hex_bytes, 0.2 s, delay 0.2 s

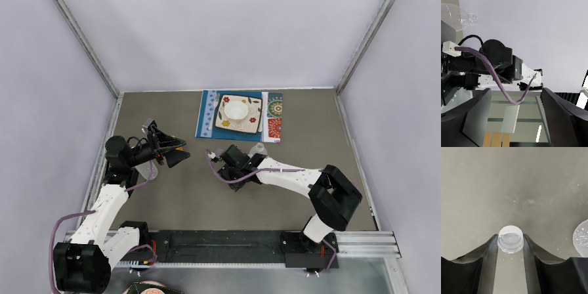R 15 904 355, -36 90 26, 64 4 77, 29. L -145 656 377, 92 0 40, -3 -100 7, 64. Camera 964, -4 87 50, 100 4 0

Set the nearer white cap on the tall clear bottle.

983757787938A577E2BC180080080080080080047E
